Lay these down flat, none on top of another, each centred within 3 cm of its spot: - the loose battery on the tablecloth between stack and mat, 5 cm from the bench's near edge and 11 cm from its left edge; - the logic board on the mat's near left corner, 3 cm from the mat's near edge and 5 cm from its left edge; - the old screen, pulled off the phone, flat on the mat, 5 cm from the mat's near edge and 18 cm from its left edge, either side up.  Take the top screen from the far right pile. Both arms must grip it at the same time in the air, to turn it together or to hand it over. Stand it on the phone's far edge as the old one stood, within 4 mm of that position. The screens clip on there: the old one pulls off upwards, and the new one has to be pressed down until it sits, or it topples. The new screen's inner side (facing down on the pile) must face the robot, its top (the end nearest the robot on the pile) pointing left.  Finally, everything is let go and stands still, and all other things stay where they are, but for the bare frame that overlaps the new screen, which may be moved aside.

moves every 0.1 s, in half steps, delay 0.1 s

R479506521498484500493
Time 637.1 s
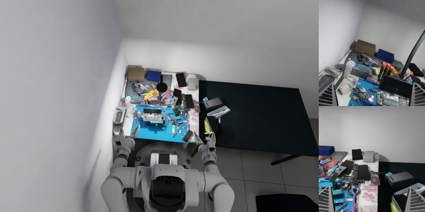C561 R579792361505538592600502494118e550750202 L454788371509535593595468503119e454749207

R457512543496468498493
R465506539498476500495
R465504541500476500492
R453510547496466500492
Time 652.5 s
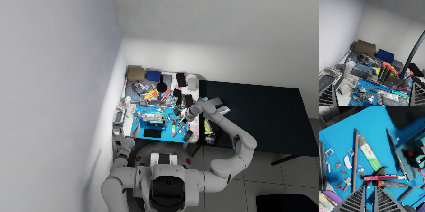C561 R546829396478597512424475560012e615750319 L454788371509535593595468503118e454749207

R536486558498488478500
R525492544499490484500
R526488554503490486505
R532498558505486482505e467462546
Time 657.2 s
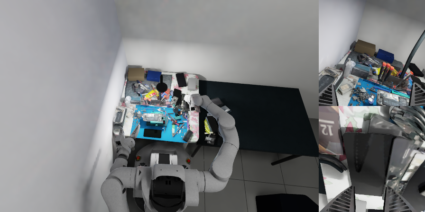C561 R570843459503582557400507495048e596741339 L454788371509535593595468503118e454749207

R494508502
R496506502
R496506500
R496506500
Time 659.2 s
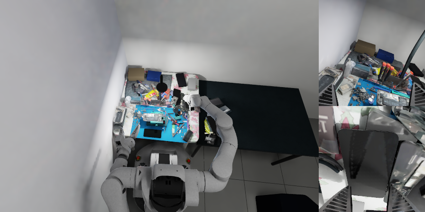C561 R569845461503581558400507494062e594742340 L454788371509535593595468503118e454749207

R483508491498498502509
R483508491496498502506
R487508491
R489508491
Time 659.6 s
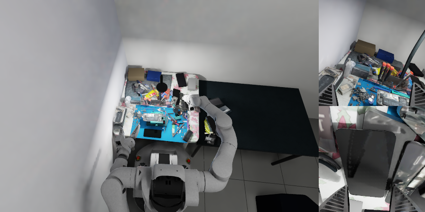C561 R568845461503581558400507494069e593742340 L454788371509535593595468503118e454749207

R489506487
R500500500500500500500
R500500500
hold
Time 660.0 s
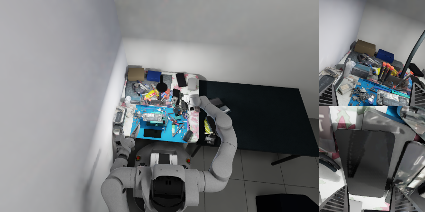C561 R568844461503581558400507494070e593742340 L454788371509535593595468503118e454749207

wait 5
R498504498
R496506498
R494506498
R492504497
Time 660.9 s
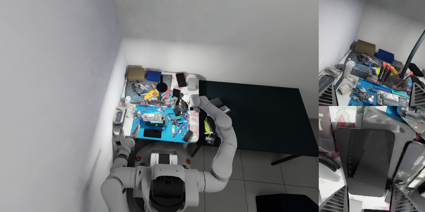C561 R568844461503581558400507494070e593742340 L454788371509535593595468503118e454749207

R492504495
R490502495
R490502495
R492502495
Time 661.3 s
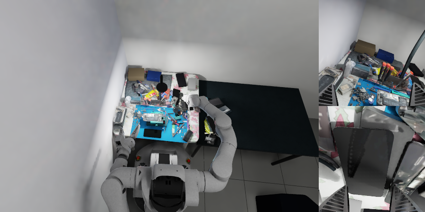C561 R567844461503581559400508495070e593743340 L454788371509535593595468503118e454749207

R492502495
R494502494
R500500500
R500500500
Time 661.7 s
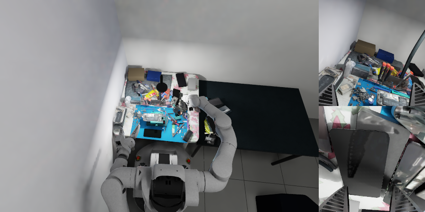C561 R566845461503581558400508494070e593743340 L454788371509535593595468503118e454749207

hold
hold
hold
hold
hold
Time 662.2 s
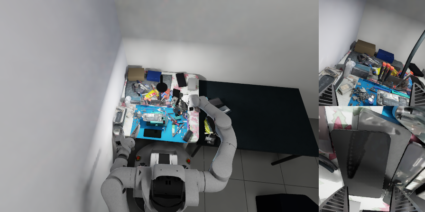C561 R567845461503581558400508494070e593743340 L454788371509535593595468503118e454749207

hold
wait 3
R502490504
R503482508502500500500
R509486519508502503500
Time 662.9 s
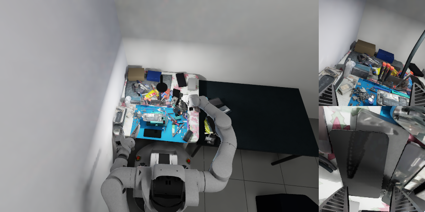C561 R566844461502582558400507494070e593743340 L454788371509535593595468503118e454749207

R516492529510504505500
R520502527508504505500
R515502517
R509500513504500502500
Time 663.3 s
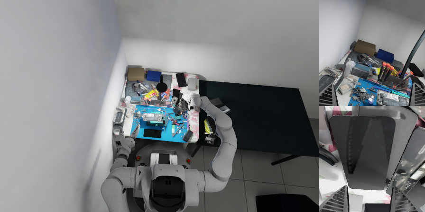C561 R568844465500579561400503497070e593743339 L454788371509535593595468503118e454749207

R507500516506500502500
R511500515506502502500
R509500511
R509500513504502502500
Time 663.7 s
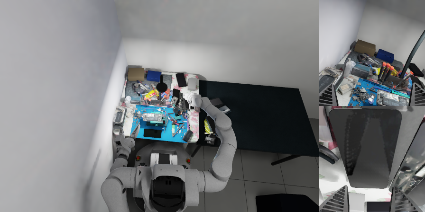C561 R569844467499577563400501498070e593745339 L454788371509535593595468503118e454749207

R507500514
R509500511504500500500
R505498508
R504500506
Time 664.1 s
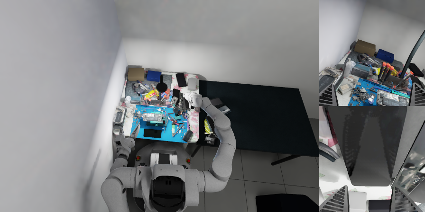C561 R570844469499576565400500498070e592745339 L454788371509535593595468503118e454749207

R506500504
R504500502
R504498502
R504498502
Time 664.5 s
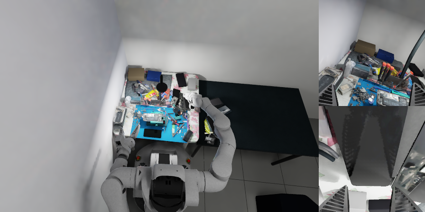C561 R570844469499576565400500498070e592746339 L454788371509535593595468503118e454749207

R506500502
R504500502
hold
R502506500
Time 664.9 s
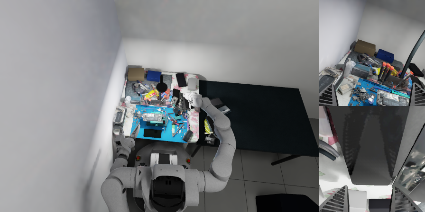C561 R570844469499576565400500498070e592746339 L454788371509535593595468503118e454749207

R502510500
R498508500
R496508498
R496510498
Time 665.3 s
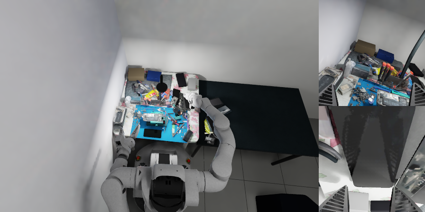C561 R571845469500576565400501498070e591746339 L454788371509535593595468503118e454749207

R496508500
R496508500
R496510498
R496510498
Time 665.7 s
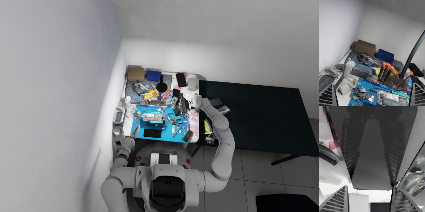C561 R571846469500576565400501498070e590747339 L454788371509535593595468503118e454749207

R496504500
R496502500
R496502500
R496500500
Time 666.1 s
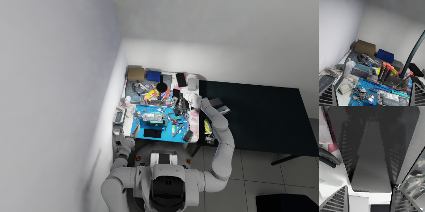C561 R571847469500576565400501498070e590748339 L454788371509535593595468503118e454749207

R496500500
hold
hold
hold
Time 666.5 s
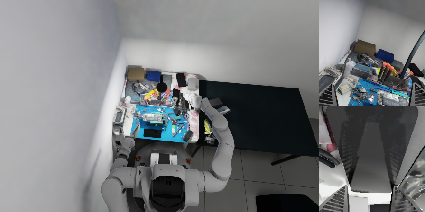C561 R571847469499576565400501498070e589748339 L454788371509535593595468503118e454749207

R500500500500500500495
R500500500500500500495
R500500500500500500492
R500500500500500500492
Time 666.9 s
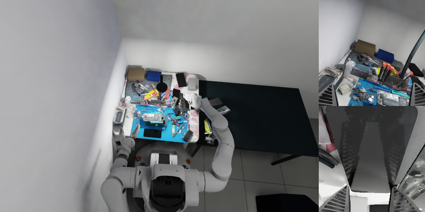C561 R571847469499576565400501498064e589748339 L454788371509535593595468503118e454749207

R500500500500500500492
R500500500500500500495
R500500500500500500495
R500500500500500500506
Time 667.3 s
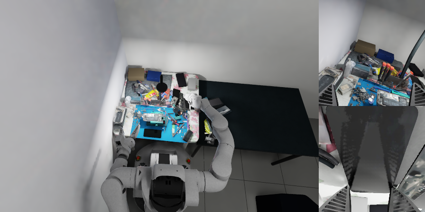C561 R571847469499576565400501498063e590747339 L454788371509535593595468503118e453750208

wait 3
R500490500 L521508519501506508487
R500480500 L545516537501512516487
R504470502 L557522546501516518494e422572554
R504476502 L538512533501512512500e433548541
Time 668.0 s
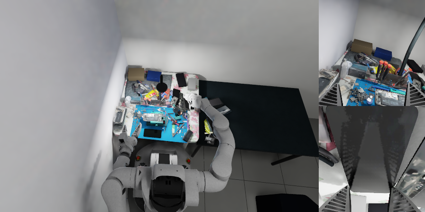C561 R570845469499576565400501497063e591746339 L460791377511536593597476498104e448757212

R502478500500504502500 L544512533501514512486
R502476498498506504500 L551518541501514516486
R502472496498506504500 L555520548501516520493
R502478500 L536510534501512514500
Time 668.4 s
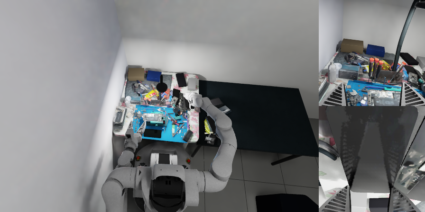C561 R570842468499576565400500499063e594744339 L469794383515537592598484490089e439766221

R502480494498508504500 L536510534501510514486
R501478488495514508500 L547518541501512516486
R501478486495514508500 L553520548501516520493
R501484492496510504500 L532510534501510514500
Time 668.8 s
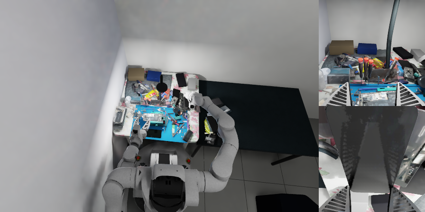C561 R570838466501578563400496506063e596743339 L479798391520539590598496480073e433776235

R499484488494512506500 L532508534503512516490
R497478482493518511500 L545516541504514522490
R499478482495516510500 L545516539503514520494
R501476480493518511500 L543512541506514524492
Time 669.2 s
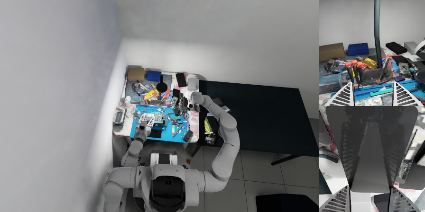C561 R569836463502581559402491516063e597741338 L488800397524540589595508471063e428782250

R500472476491524513500 L549514545508518530492
R499478486495516508500 L530508532505512520500
R499480484495516508500 L528504530508510522495
R498474476491522513500 L542510533510514527494
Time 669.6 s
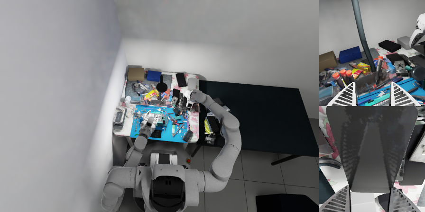C561 R569832458504584554405486529063e599740338 L496803403526540588590524463052e424784265

R498472472491526515500 L543510539512518533491
R500472472491526515500 L539508539514518533495
R498476470489526515500 L539506535516516533494
R500478472489526515500 L538504533516516533500
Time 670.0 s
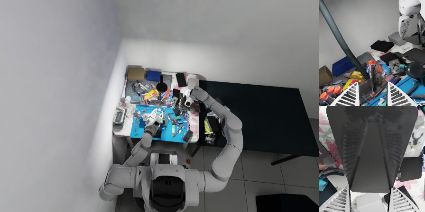C561 R568827453505588548414480546063e601739338 L506806409529538588577546455041e421784281

R498480472489528515500 L536500534516516533494
R500482472489528515500 L532500534516516535500
R498484474491528515500 L532500530516516533495
R500486476491528515500 L530500530518516533500
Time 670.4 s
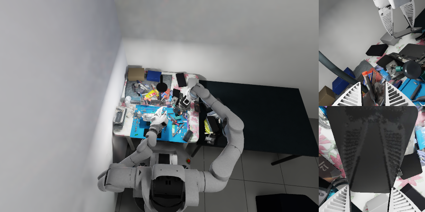C561 R567822448504591541427475563063e601739338 L515807413531536588558566453034e419781295

R500488476489530515500 L528500528518516533500
R502490478489530513500 L528498528518516533500
R499492482491530513500 L528494526518514533500
R499494482491532515500 L526496526518514533500
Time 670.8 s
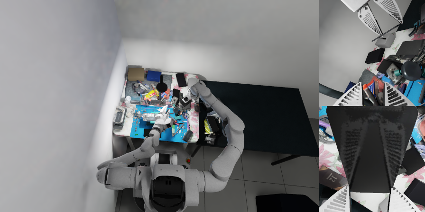C561 R568820445504594535441474577063e601739338 L521809416534533588539581455032e419778307

R499496482489532515500e497482508 L526494526520514533494
R499500484489532513500e495478512 L524494526520514533494
R504486502493532513500 L526494524520516533500
R502490500493534513500 L524492524520514531500
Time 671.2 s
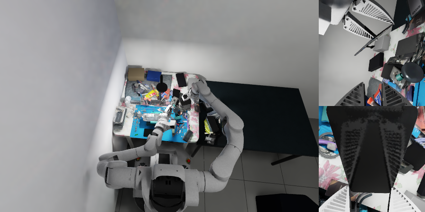C561 R568820441501596527465475590063e599737339 L528810419537529588511593465026e422773319

R502498496491534513500 L528492522520516531500
R500506494491534513500e483486513 L531492520520516531500
R502510494491536513500e481484515 L532492522520516533500
R504496506493536511500 L533492520520516533500
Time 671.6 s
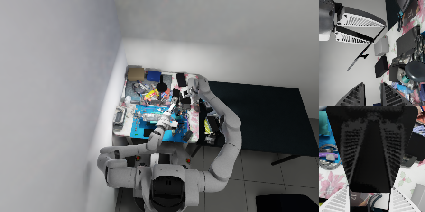C561 R569822440499598520490480597063e595736342 L534810422541526588486597478026e424768327

R502498504493536511500 L533490520520516531500e514480533
R498504500491534513500 L533492520518516531500e514480529
R498508496491534515500 L533500514518518531495
R498510494491536513500e469490514 L533496516520518531495
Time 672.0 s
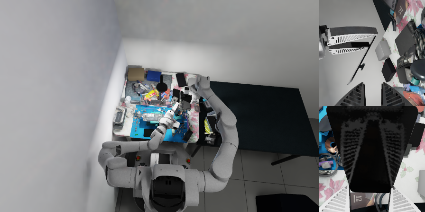C561 R571822442496599516516484598063e590735344 L540809425546524586464593494024e428764334

R497506492493522509500e485486509 L531496518520516533500
R499490508500506502500 L533496518518516533500
R494490506 L533494516518514529500
R494496502 L527494514516512523500
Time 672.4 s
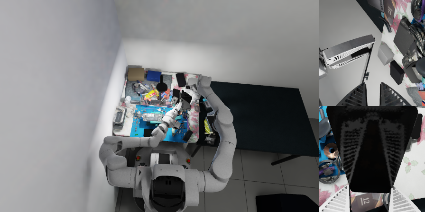C561 R571823441495599514525488596063e587734346 L546810428550523584444582510021e430759339

R494496500 L523496510511510519500
R494496500e506484502 L513498507507506512500
R496496500e508482503 L510498505507506510500
R501488508 L512500503507506512500
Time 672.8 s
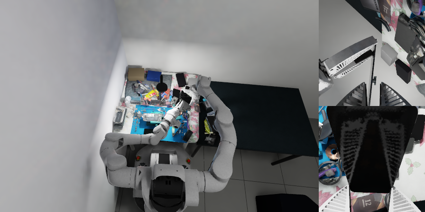C561 R570823441495599514525488596063e588733346 L549809429552523582438576518021e433756342

L512500505507506512500
R504504498 L512500505507506512500
R502504496 L512500505507506512500
L512498505507506512500
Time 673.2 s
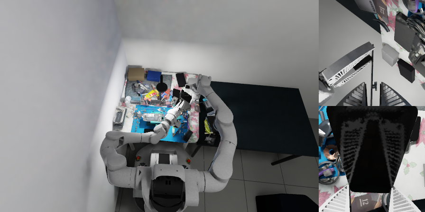C561 R570823441495599514525488596063e588732346 L551809430553524581433570524021e434754344

L506500504502504506500
Re504488502
Re504488502
R498494506
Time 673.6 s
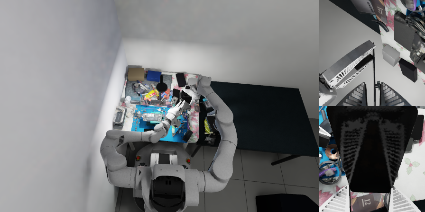C561 R570823441495599514525488596063e588731346 L552809431554524581431568526021e434753345

hold
hold
R502504498
hold
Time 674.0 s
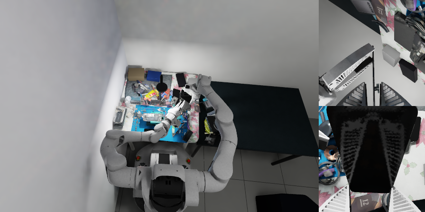C561 R570823441495599514525488596063e588730346 L552809431554524581431568526021e434753345

hold
hold
hold
L509504513502500498495
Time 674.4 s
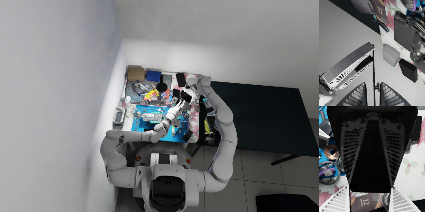C561 R570823441494599514525488596063e588730346 L552809431554524581431568526021e435753345

L514510527502500498495
L514514527500500498500
L511510513
L509508509
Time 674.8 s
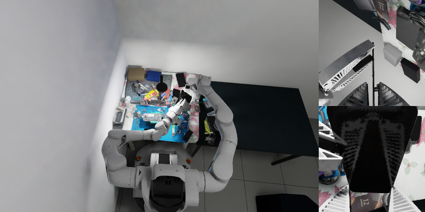C561 R570823441494599514525488596063e588730346 L554810436554522581433569526016e437754345

L511508509
L511508511
L509506509
L507506510
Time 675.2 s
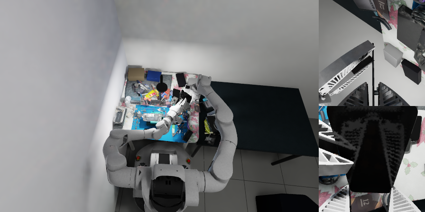C561 R570823441494599514525488596063e588730346 L556811438554523581433569526016e440754346

L507504508
L509504507
L509504507
L504502506500500500493
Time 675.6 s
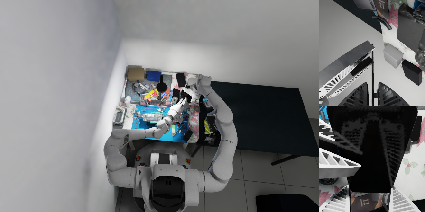C561 R570823441494599514525488596063e588730346 L557812439554523581433569526016e441754346

L502500502500500500493
L500500500500500500492
L500500500500500500494
hold
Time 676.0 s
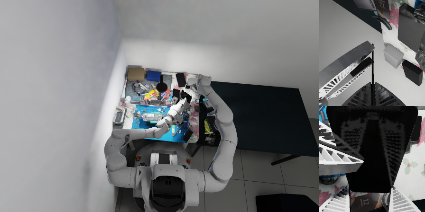C561 R570823441494599514525488596063e588730346 L557812440554523581433569526002e442754346

hold
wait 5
R500500500500500500518
R500500500500500500518
R500500500500500500513
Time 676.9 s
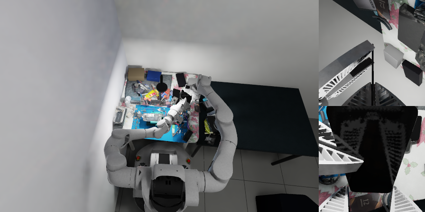C561 R570823441494599514525488596073e588730346 L557812440555523581433569526002e442754346

hold
hold
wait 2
R522482492
R545464485
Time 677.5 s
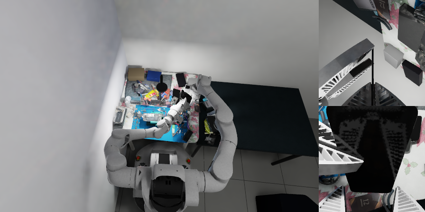C561 R571822441494599514524488596080e591729345 L557812440555523581433569526002e442754346

R549464485502502500500
R557478486506502500500 L503494490494506506499
R569486487508502499500 L505488480487514513499
R575488487508502499500 L503482480487516515499
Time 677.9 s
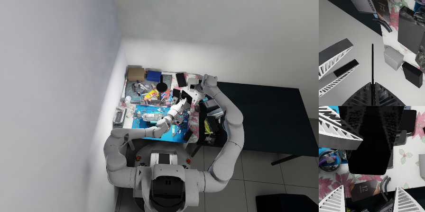C561 R581817438494598517524484596080e602726341 L558812437557529577431568526002e439750348

R575492487510502499500e565482459 L501482484489516515499
R577494489510502499500e565486453 L501482482487518515499
R576486491510502499500 L501480482487518515499
R576490491512500499500 L501476484489516515499
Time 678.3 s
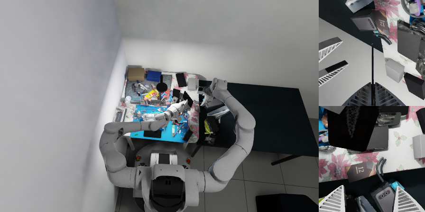C561 R595816436495597524525478594080e614724332 L559809433563542566428563528002e432739351

R580492490512500499500 L501480482489516517499
R579492488512500499500 L503480482489516515499
R550496493506500498500 L502474478485520517499
R522500494 L504474472481524521499
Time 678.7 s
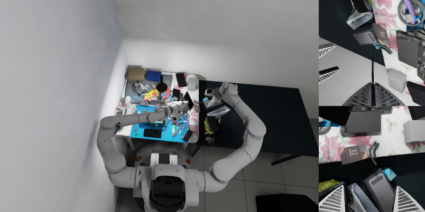C561 R608814435495595531525471592080e621724325 L560807427565555552425559531002e431727355

R506502498 L502468478484526523499
R504502498 L504468476484526523499
R504502498 L502470474484524523499
R502502496 L502472474481522521499
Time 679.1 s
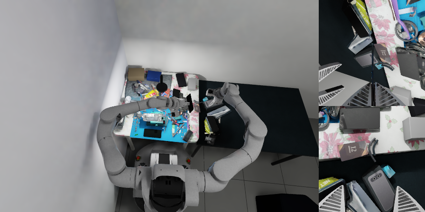C561 R608814435495595531525471593080e622724324 L560802420563571532423551537002e436713358

L498474474481518521499
L494478472481516521499
L490482471481516521499
L486484471481514519499
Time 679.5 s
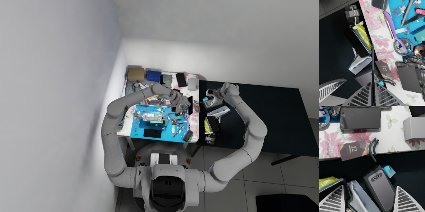C561 R608814434495595531525471593080e622724324 L559798414555583513420546539002e448703360

L482488471481508519499e570474497
L478492469481504519499
L474494468481502517499
L468498470481500517499
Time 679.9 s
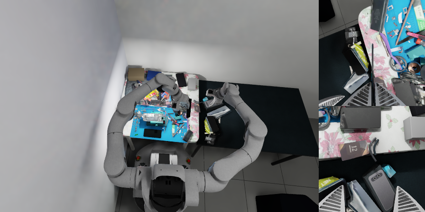C561 R608814434495595531525471593080e622724324 L555795407544590499416542536002e461698359

L460500473481494517499
L456504473481490517499
L444508474481482515499
L438512474483478515499
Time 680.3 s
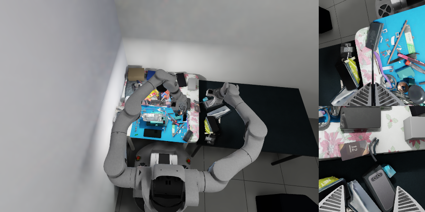C561 R608814434495595531525471593080e622724324 L547795400535593488410537524002e466697358

L428516479483472515499
L427516481483470515499e442472502
L447510490491480511499e470472498
L451502493493480509499
